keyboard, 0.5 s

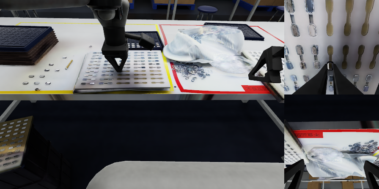R 305 195 258, -2 83 56, -100 -3 0, 89. L -70 269 385, 0 100 0, 3 0 -100, 8. Base. Camera 302, 2 71 70, 100 -2 0

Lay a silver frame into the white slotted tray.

R> x1 L> a1 z13
